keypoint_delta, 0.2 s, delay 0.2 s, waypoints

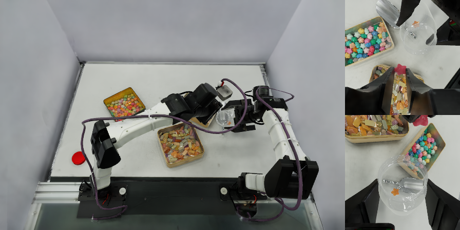R 242 770 450, -31 88 35, -14 -41 90, 73. L 153 710 431, 60 66 45, 59 1 -81, 17. Camera 943, 1 86 52, 100 -1 0

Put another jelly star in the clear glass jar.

R500500500494484536506517462 L550513494509484510514485502
